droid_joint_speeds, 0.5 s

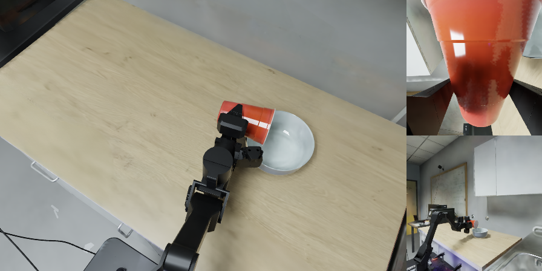R joints 12 115 66 48 0 91, 566 121 133, 98 21 -2, -2 2 -100, 71. Camera 179 -15 756, 42 25 -87, 51 -86 0

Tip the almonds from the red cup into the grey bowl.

[-0.08, -0.02, 0.08, -0.12, 0.00, 0.67, 0.19]
